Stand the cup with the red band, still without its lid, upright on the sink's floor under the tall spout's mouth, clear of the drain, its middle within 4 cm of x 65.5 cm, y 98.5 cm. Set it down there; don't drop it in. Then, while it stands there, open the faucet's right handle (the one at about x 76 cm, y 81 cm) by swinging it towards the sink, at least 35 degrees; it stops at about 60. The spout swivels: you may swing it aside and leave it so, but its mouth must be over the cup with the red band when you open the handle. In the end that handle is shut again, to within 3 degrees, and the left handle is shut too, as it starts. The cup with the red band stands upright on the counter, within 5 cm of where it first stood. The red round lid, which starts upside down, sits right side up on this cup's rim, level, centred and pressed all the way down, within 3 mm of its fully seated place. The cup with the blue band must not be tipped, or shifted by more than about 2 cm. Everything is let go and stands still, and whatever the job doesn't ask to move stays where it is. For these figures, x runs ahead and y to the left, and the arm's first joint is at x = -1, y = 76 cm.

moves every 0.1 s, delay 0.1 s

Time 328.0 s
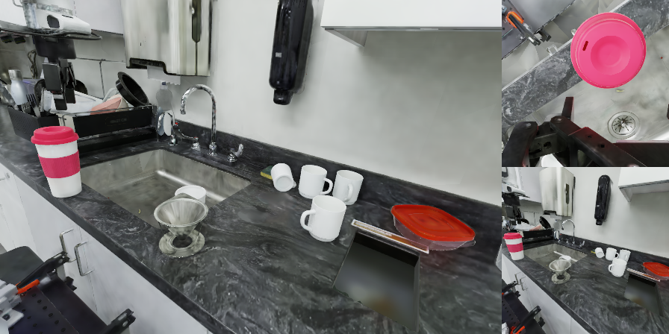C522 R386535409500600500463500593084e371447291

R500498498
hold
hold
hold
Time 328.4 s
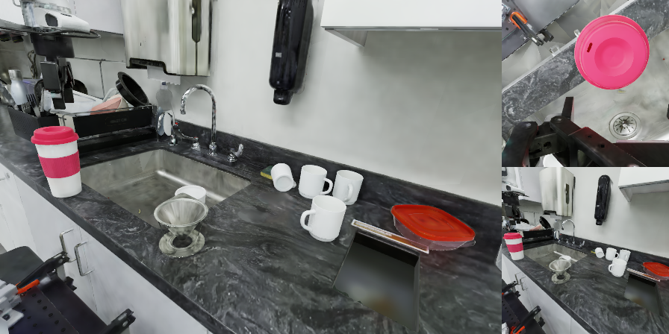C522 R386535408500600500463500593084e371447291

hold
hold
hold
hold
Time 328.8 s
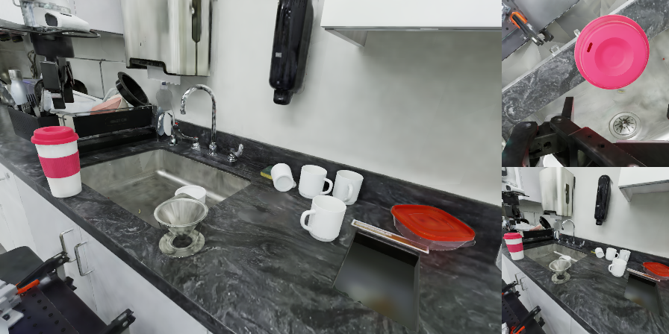C522 R386535408500600500463500593084e371447291

hold
hold
hold
hold
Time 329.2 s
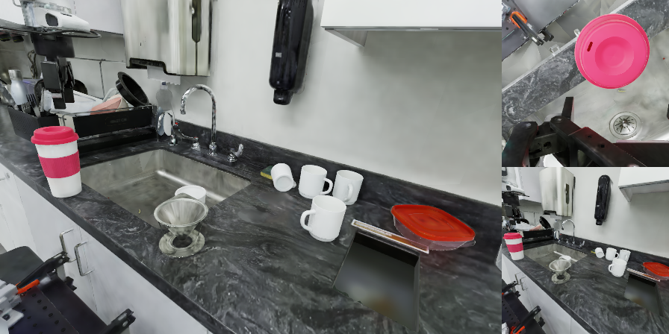C522 R386535408500600500463500593084e371447291

hold
hold
hold
hold
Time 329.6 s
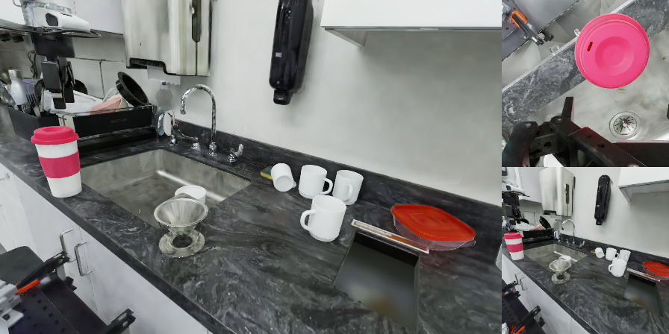C522 R386535408500600500463500593084e371447291

done
